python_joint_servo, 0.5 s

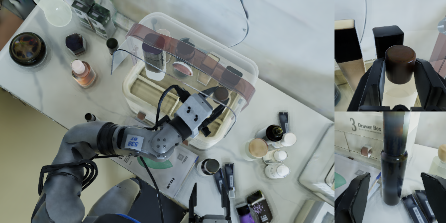R joints 20 -44 32 -37 18 -10 -11, 199 -73 107, 85 51 -15, 51 -86 0, 57. L joints -52 35 -37 -26 -65 34 56, 369 18 200, 94 -28 -17, -29 -96 1, 29. Camera 164 17 863, 17 11 -98, 54 -84 0
right.servo_j([0.348, -0.760, 0.554, -0.638, 0.311, -0.181, -0.190])
right.gripper.move(0.057)
left.servo_j([-0.901, 0.613, -0.640, -0.448, -1.127, 0.598, 0.980])
left.gripper.move(0.029)

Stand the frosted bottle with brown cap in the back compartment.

right.servo_j([0.301, -0.733, 0.565, -0.625, 0.319, -0.137, -0.195])
left.servo_j([-0.904, 0.611, -0.643, -0.445, -1.116, 0.601, 0.973])
left.gripper.move(0.041)
